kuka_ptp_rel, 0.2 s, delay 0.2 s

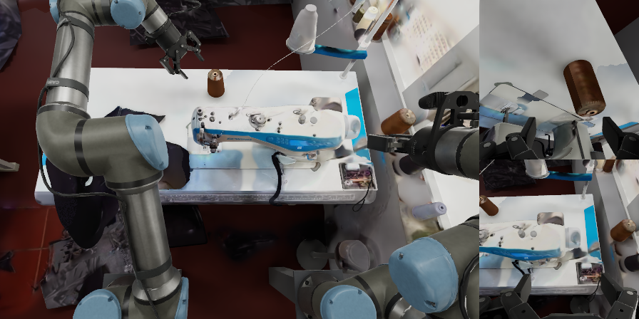R joints -72 -54 -112 -77 84 16, 373 -353 418, 48 2 -88, 0 -100 -2, 87. L joints -84 -143 -41 -113 59 -34, 743 112 142, -31 -55 -78, 77 -62 13, 81. Camera 148 3 962, 31 -5 -95, -1 -100 5

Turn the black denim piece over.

L: PTP_REL {A1 2.32, A2 3.94, A3 -6.39, A4 4.01, A5 6.91, A6 14.33}
L: GRIP(80.9)
